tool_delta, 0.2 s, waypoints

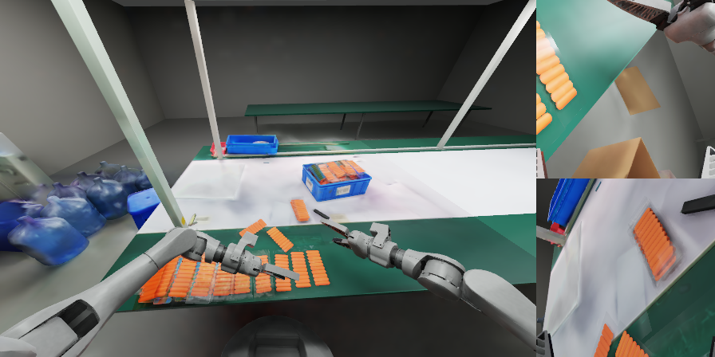R 257 574 429, -51 45 73, 53 84 -15, 119. L 64 593 254, 93 35 -15, 27 -88 -38, 119. Base. Camera 733, -1 56 83, 100 2 0

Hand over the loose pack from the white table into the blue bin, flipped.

R500500500 L500500500500500500499 B510498497
